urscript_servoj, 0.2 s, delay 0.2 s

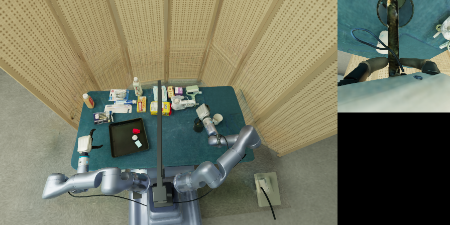R joints 46 -53 14 -118 -31 57 -87, 460 -315 220, 28 -46 -84, 85 52 0, 18, tips 3 98 116, -6 119 142, -16 79 90, -33 76 77, -52 81 74. L joints 0 -66 -2 -92 87 92 -6, 300 440 214, 63 -48 -61, 78 37 51, 103, tips 3 53 158, 8 145 159, 23 70 97, 37 78 83, 50 83 70. Camera -106 -13 1333, 47 -3 -88, -3 -100 2
servoj([0.7968, -0.9205, 0.2471, -2.0555, -0.5390, 0.9957, -1.5191]) # right
rq_move(210) # right
set_thumb([0.003, 0.098, 0.116]) # right
set_index([-0.006, 0.119, 0.142]) # right
set_middle([-0.016, 0.079, 0.090]) # right
set_ring([-0.033, 0.076, 0.077]) # right
set_little([-0.052, 0.081, 0.074]) # right
servoj([-0.0019, -1.1564, -0.0275, -1.6127, 1.5265, 1.5974, -0.1097]) # left
rq_move(0) # left
set_thumb([0.003, 0.053, 0.158]) # left
set_index([0.008, 0.145, 0.159]) # left
set_middle([0.023, 0.070, 0.097]) # left
set_ring([0.037, 0.078, 0.083]) # left
set_little([0.050, 0.083, 0.070]) # left

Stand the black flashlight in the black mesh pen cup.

servoj([0.7900, -1.2389, 0.1284, -1.8675, -0.6602, 1.2500, -1.6809]) # right
rq_move(255) # right
